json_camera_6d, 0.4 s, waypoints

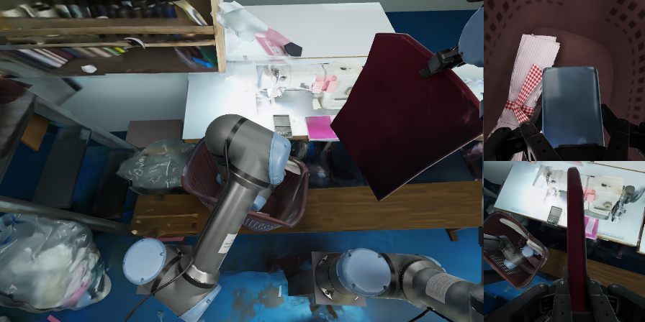R 425 -201 569, -17 15 97, 94 -26 21, 16. L 16 174 1273, -39 38 84, 2 -91 42, 76. Camera 978, 0 -49 -87
{"right": {"position": [0.425, -0.201, 0.569], "rotation": [-0.288, -0.953, 0.097, 0.942, -0.264, 0.208], "gripper": 0.016}, "left": {"position": [0.016, 0.174, 1.273], "rotation": [-0.919, -0.183, -0.348, 0.021, -0.907, 0.421], "gripper": 0.076}}

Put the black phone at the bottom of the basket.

{"right": {"position": [0.425, -0.201, 0.569], "rotation": [-0.286, -0.953, 0.097, 0.942, -0.262, 0.209], "gripper": 0.000}, "left": {"position": [0.012, 0.175, 1.288], "rotation": [-0.917, -0.226, -0.329, 0.070, -0.903, 0.423], "gripper": 0.036}}
